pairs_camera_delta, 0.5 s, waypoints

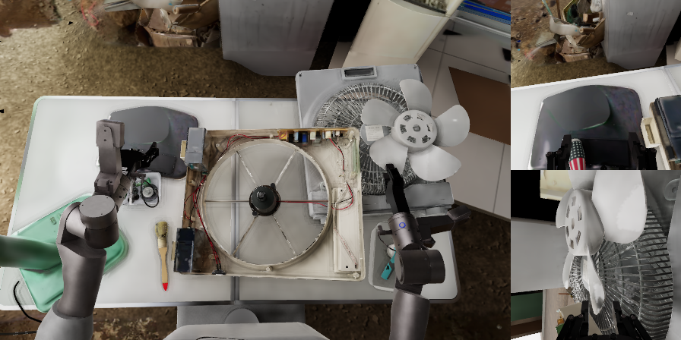R 337 7 896, 1 -75 66, 9 66 75, 28. L -285 -61 856, 4 -60 80, 99 12 4, 70. Camera 979, 4 -30 -95

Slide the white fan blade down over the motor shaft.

R: position x=+0 y=-13 z=+10 rotation rx=-0.2 ry=+0.2 rz=-0.8 grip=-1
